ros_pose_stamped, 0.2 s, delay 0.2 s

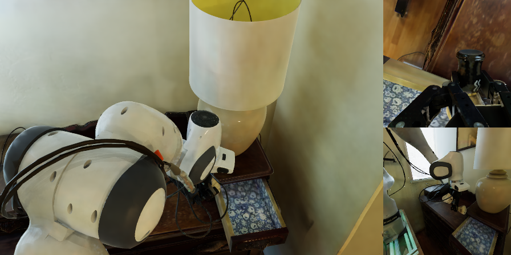R 359 -264 137, 10 0 -100, 89 44 8, 35. Camera -265 -119 1018, 72 -14 -68, -18 -98 0
pose: {position: {x: 0.3587, y: -0.2642, z: 0.1373}, orientation: {x: 0.527, y: 0.849, z: 0.024, w: 0.041}}
gripper: {position: 0.0352}

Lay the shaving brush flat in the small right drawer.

pose: {position: {x: 0.3081, y: -0.3882, z: 0.1377}, orientation: {x: 0.498, y: 0.865, z: 0.049, w: 0.042}}
gripper: {position: 0.0135}
